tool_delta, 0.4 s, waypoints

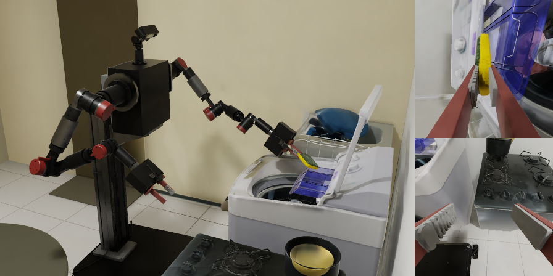R -155 748 1404, 75 60 -28, -34 -2 -94, 70. L 425 723 1767, 70 44 -56, -48 87 8, 11. Camera 825, 0 34 94, 100 0 0

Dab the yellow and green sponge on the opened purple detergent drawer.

R501503500500500500500 L532523548499503528489
